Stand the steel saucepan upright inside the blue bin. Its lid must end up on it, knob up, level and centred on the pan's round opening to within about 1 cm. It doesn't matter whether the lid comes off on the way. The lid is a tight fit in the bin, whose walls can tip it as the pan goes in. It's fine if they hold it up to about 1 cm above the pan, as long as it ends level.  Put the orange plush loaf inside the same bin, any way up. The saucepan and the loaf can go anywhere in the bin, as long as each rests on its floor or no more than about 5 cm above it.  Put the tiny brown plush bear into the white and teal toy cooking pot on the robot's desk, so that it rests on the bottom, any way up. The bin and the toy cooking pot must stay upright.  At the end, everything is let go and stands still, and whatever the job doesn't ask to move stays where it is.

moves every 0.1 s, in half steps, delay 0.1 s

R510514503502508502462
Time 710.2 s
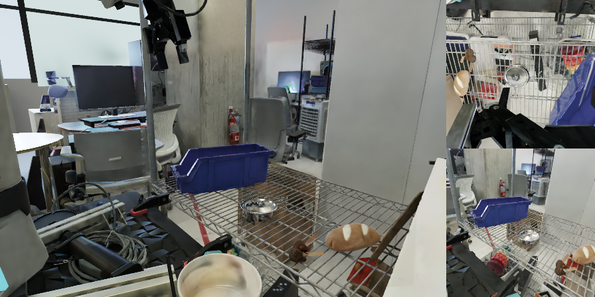C515 R471496416521598501435513575088e382413323

R522528506504518502462
R545560512508538505464
R567588518511554507475
R584616523511570511485
R596634529513580513500
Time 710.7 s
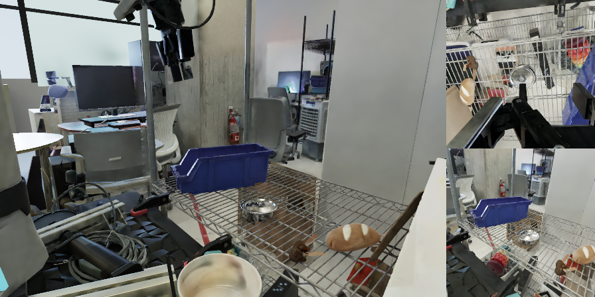C515 R479505417520598501453508588049e389410330

R599642535513586515500
R603644541513588515500
R606640546513588515500
R610640548511588515500
R614640548509590515500
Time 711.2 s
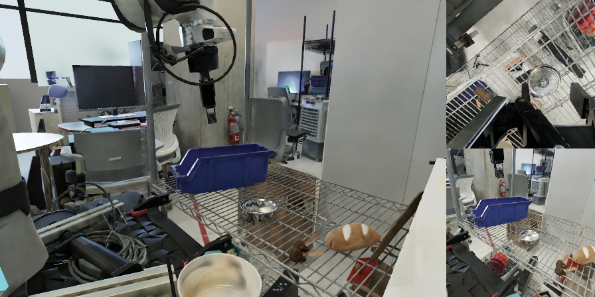C515 R496531420512599501505499600049e413408348

R614642548507590515500
R616644550507590515500
R618646549505590512500
R615638542503590512500
R607630540501588512500
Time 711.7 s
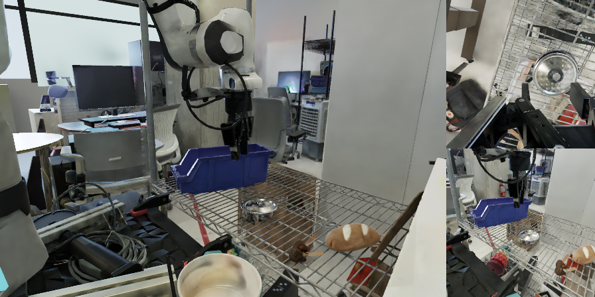C515 R514556425503600501558498581049e444417361

R585618536499564508500
R565608532500540504500
R542586526500522500500
R526568518498512498500
R519538514498506498500
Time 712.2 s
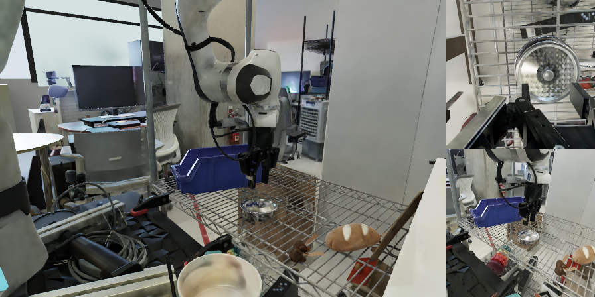C515 R524575428499600501578500563049e460429368

R515518509
R513504507
R514498505
R510498503
R510500503
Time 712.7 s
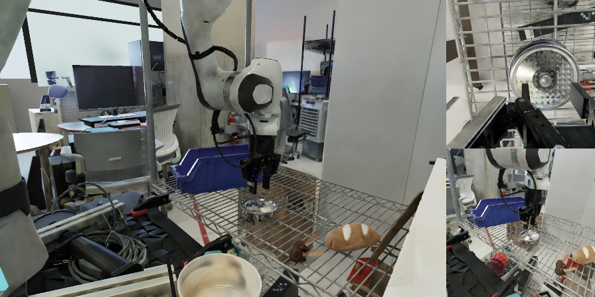C515 R525577429499600501578500562049e463432370

R506500501
R504502500
hold
hold
hold
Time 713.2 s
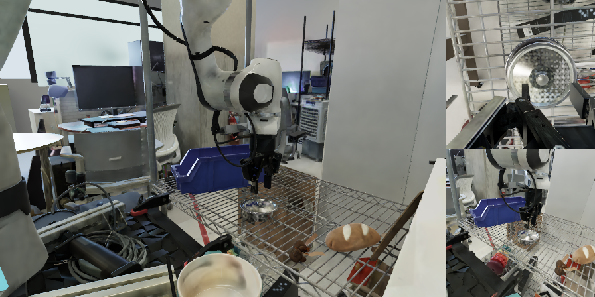C515 R526578429500600500579500561049e463433371

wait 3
R500512500
R500526500
R502542500
R504556502
R506556505
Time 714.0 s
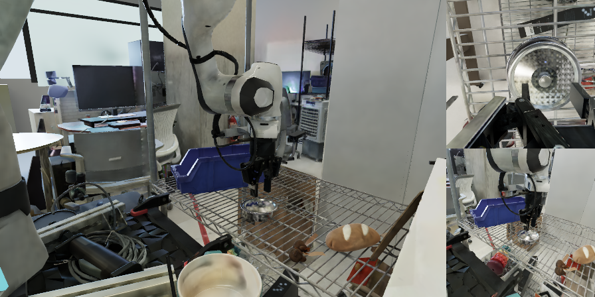C515 R525582429499600499579501561049e464435372

R505552507
R505534507
R505518507
R505504507500500498460
R506498505500500498460
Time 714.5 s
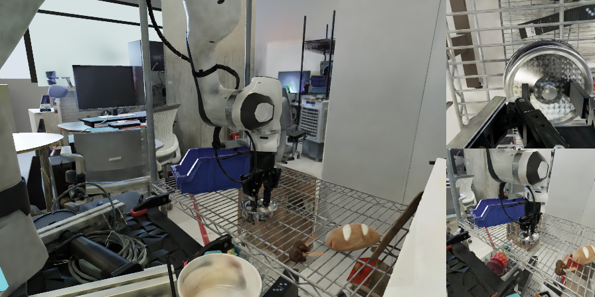C515 R526588429499600499579501562047e467439374

R502500502500500498460
R500502500500502500463
R496486498500502500474
R494468495500500500483
R484434503500500500483
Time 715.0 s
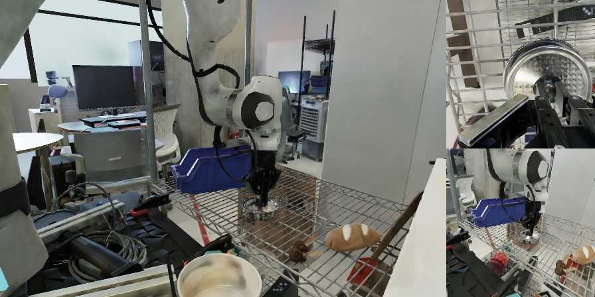C515 R527588430500600499579500561016e466438374

R471402509500500500483
R433394536
R392398559500498504490
R367426573499498506490
R357452576497496506490
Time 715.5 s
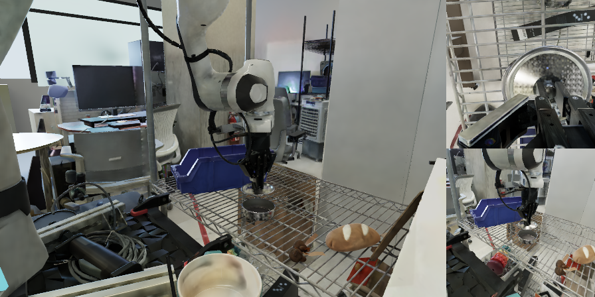C515 R520575440503600501578497563016e460433375

R378490558497498508490
R404518538497500506490
R438544517497502506490
R463564505
R484580499
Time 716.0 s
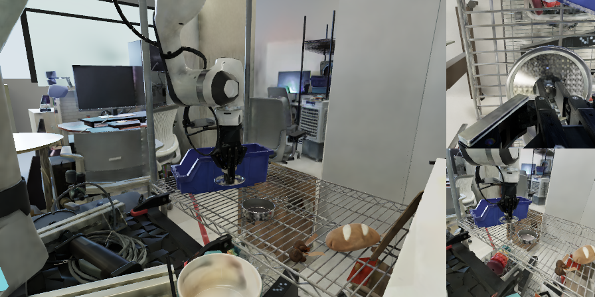C515 R502578450501600499577500564016e454432381

R494588497
R500578500
R504564504
R505536507
R507514509
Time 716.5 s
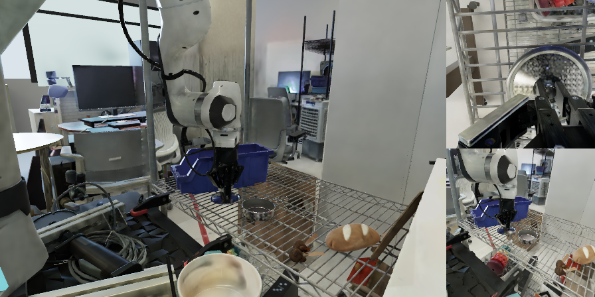C515 R501593448500600499578501563016e458439386

R507500509
R505492507
R504492504
R502494502
R500494500
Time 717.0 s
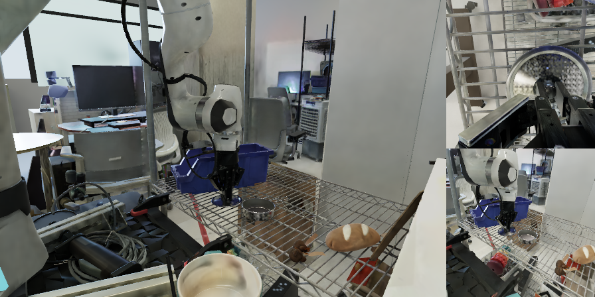C515 R502593449500600499578500563016e459441387

R500494500
R500496498
R498496498
R498496498
R498496498
R498496498
R498496498
R498496498
R498496498
R498498498
R496498496
R496500496
R496500496
R496500496
R496500496
R498500496
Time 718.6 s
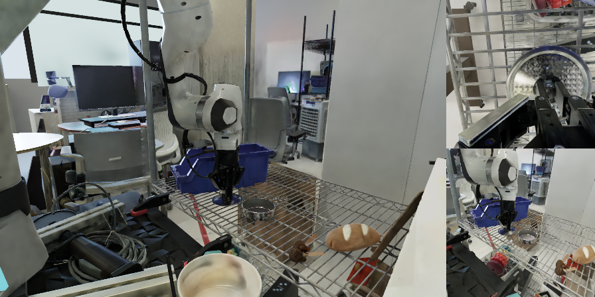C515 R502593450500600500578500563016e459440387

hold
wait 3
R500504500
R500508500
R500506500500500500515
R500504502500500500515
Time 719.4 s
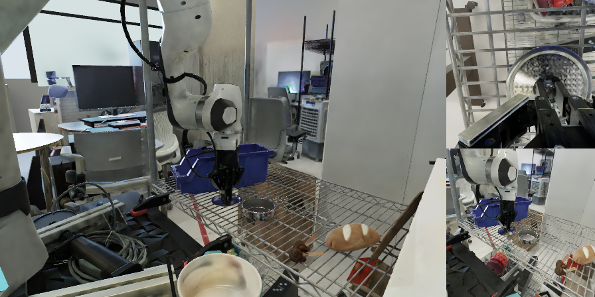C515 R501593449500600499578501563016e458440386

R502486502502500500515
R502466500502500500508
R512452477502500498500
R522444452504500496500
R540448409509500493500
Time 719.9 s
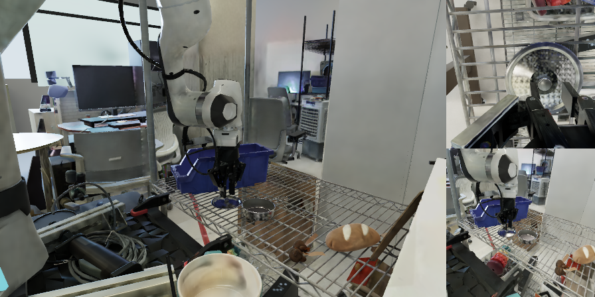C515 R503588448501600500578499562031e457437383

R557456375513498489500
R560466367515496487500
R555472372515494487500
R538478405513494489500
R526482436511492491500
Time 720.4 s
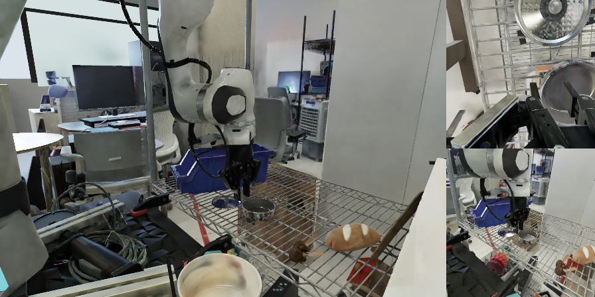C515 R514582425507600505579491560031e457429373

R515488471509492493500
R507492493507492495500
R506496505507492495500
R505498507506494497500
R507498507504494496500
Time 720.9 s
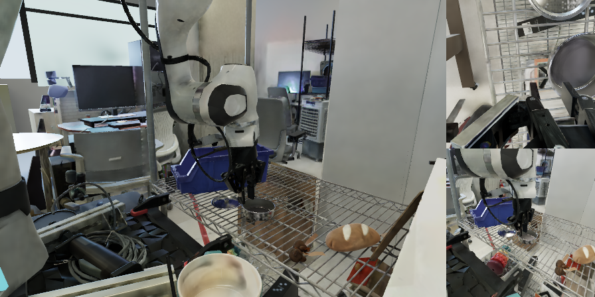C515 R515580420509599506579489561031e457427369

R507498507504494496500
R507498507504494496500
R506500503
hold
hold
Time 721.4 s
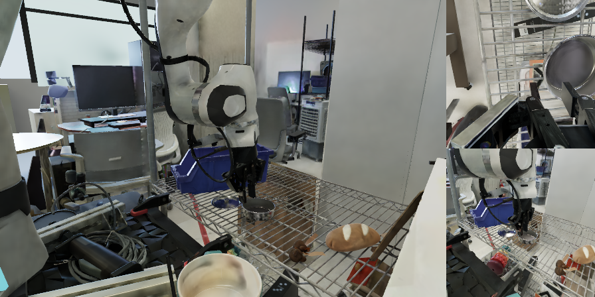C515 R516580421511599509576486563031e457427369

hold
R498502504
R497502506
R498502504
hold
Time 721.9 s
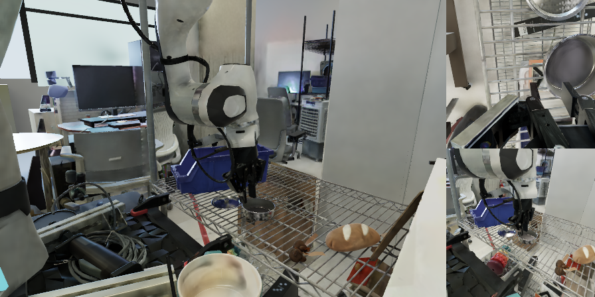C515 R516580421511599509576486563031e457427369

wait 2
R499512510500510502500
R498524520500516502500
R500542526500520502500
R505556533500520500500
R513566529500516498500
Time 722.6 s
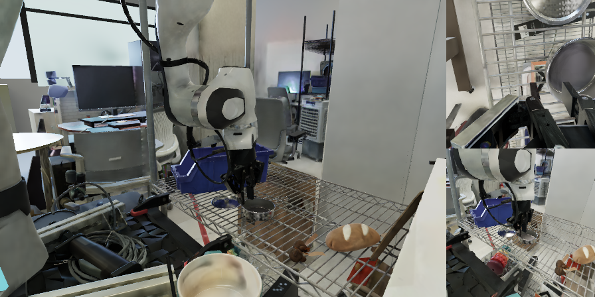C515 R514583422510599509580487559031e458429371

R518572522498512498500
R521566516498508498500
R523558512498506498500
R523540512498506498500
R521524510498506498500
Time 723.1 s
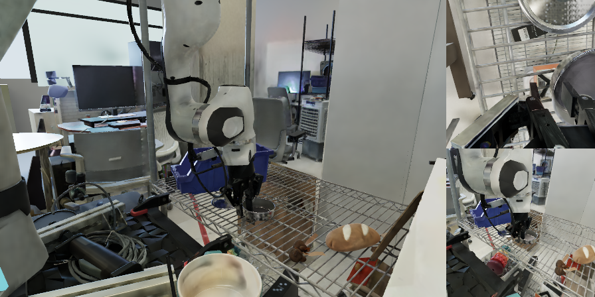C515 R514593424510599509581487557031e462435376

R517510510498506498468
R515502509498506498468
R513500507498506498471
R511502507498506498481
R508484505498506498491
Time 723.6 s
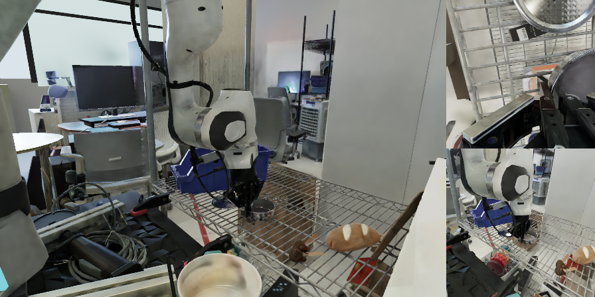C515 R516594425510599509581486557005e463436377

R506464503498506498495
R497418510498506498495
R488374517498508500495
R462342539496514502495
R439324559496520502495
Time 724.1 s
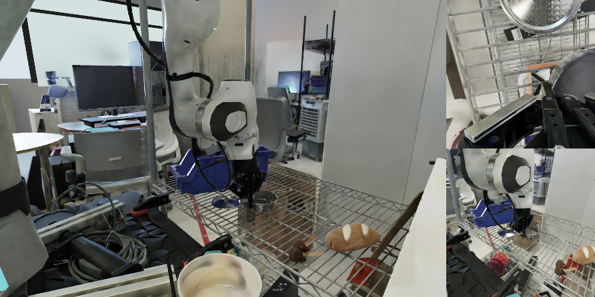C515 R517583428512599510582485555004e457431375

R422332587496524502495
R414346605496524502495
R419380623496524504495
R434408637496522504495
R448432652496522502495
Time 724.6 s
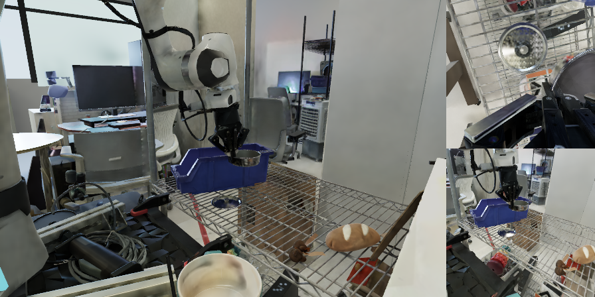C515 R503557449513599508587485546004e441420374

R457448665496522502495
R466460664496520502495
R472470660496518502495
R484496635496516502495
R494518612496514500495
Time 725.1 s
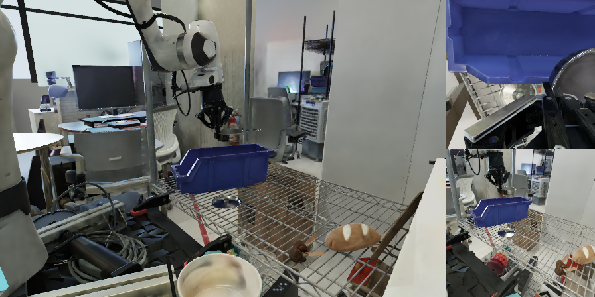C515 R493547477513599508591486539004e437423382

R505540575494512499495
R514552545494510499495
R516540525494508499495
R517522516494506497495
R513506513496506498495
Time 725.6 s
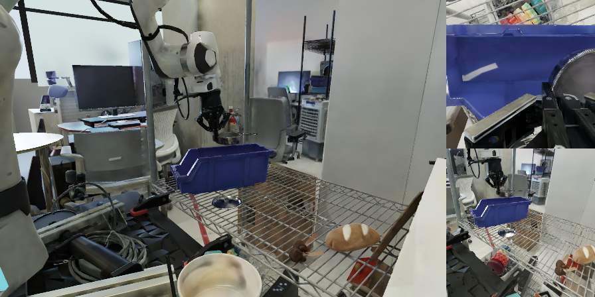C515 R493554485511599506592487537004e439429389

R511496513498506496495
R507494511496504496495
R507496509496504496495
R505498507
R504500504
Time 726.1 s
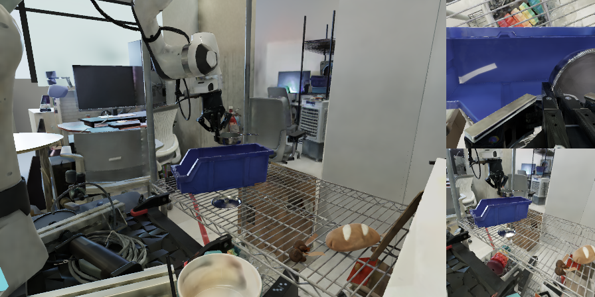C515 R494554487513599506593486535004e439430391

hold
hold
hold
hold
hold
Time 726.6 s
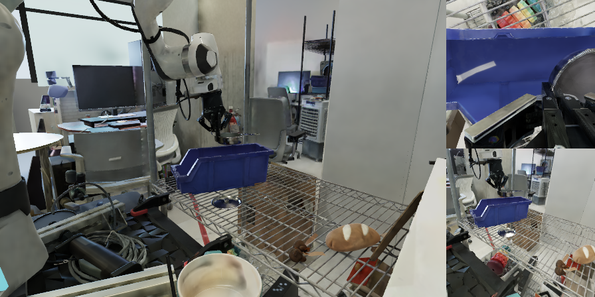C515 R494554487513599504593486535004e439431392

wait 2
R496516498502502502495
R496532496
R496564498
R498590500504504502495
R500614504
R501626506
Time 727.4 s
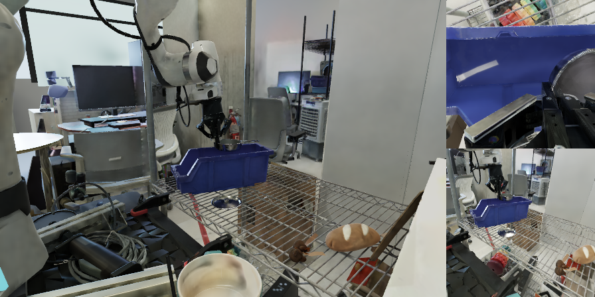C515 R493564486512599503593488534004e441435395

R503622510
R505610514
R507584517
R507564517
R507546515
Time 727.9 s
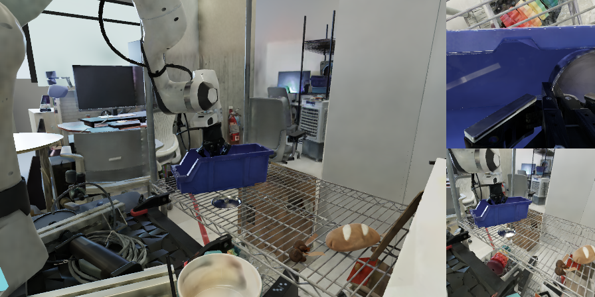C515 R493584485511599503594488533004e444445401

R505538510
R503532508
R501532508
R503524508
R503516508
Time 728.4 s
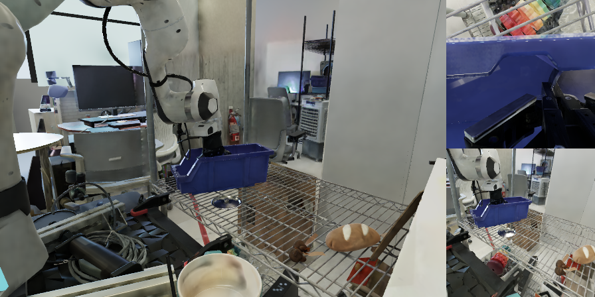C515 R493590485511599503594488533004e445449404

R505504508504500498517
R503498506504500498517
R502478504504500498517
R498462502504500498507
R494414497
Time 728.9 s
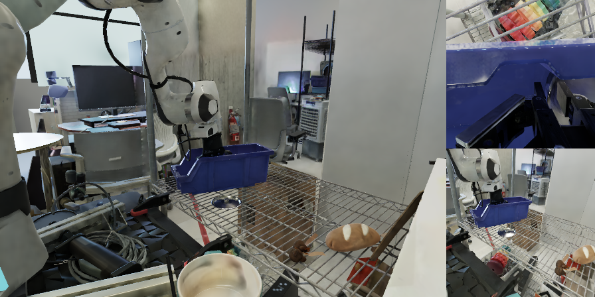C515 R493589486512599504593487533021e444448403

R491372493
R489332483
R486308475
R486326449500500504528
R488354427499498508528
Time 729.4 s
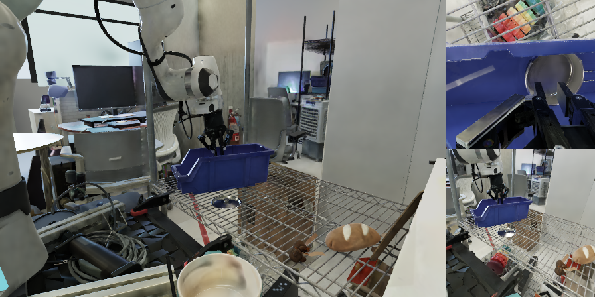C515 R496563489515599505593484532024e441437396

R496418381497498514526
R510470346494496520516
R518524323494494524506
R518556315494494526500
R510594342498494522500
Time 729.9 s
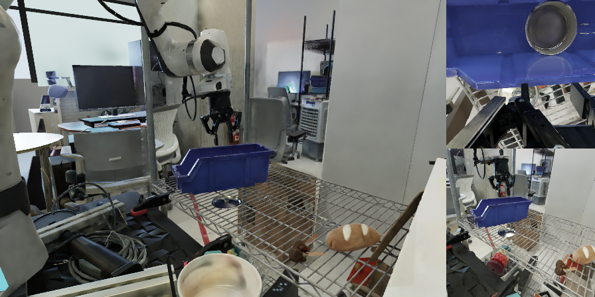C515 R501556465507600499594494533050e441427386

R501620378503494516500
R490630429505496508500
R483634466508496505500
R483612492508496505500
R488586505508496503500
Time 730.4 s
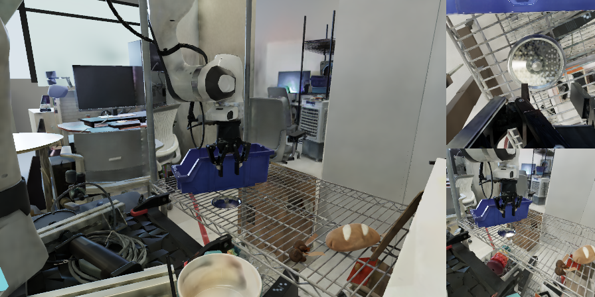C515 R502578448501600496594500533050e447430385

R493550509508496503500
R497520514508498503500
R499504514508498501500
R499498514508498501500
R495498512508498503500
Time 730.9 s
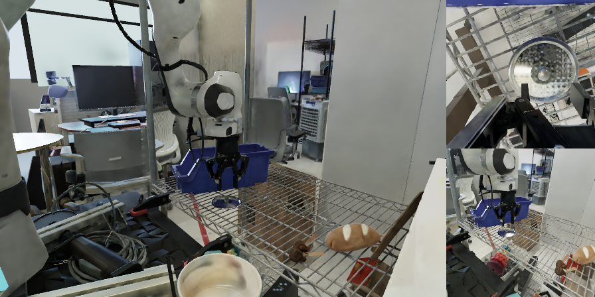C515 R502584448501600497594501533050e450435388

R495500510508498503500
R495500506506498503500
R496502502
R498502498
R498502496
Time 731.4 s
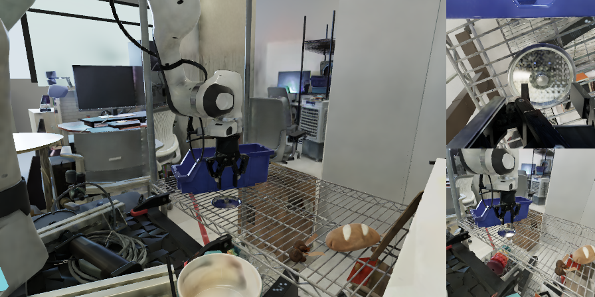C515 R502584450500600499594501534050e450435388

R499502494
R496502496
R496500498
hold
hold
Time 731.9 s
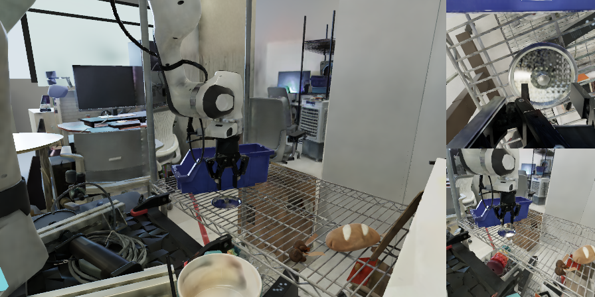C515 R502584450499600500594501534050e451435388

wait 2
R502512500
R502526500
R502544500
R504560500
R506562503500500498500
R509558507
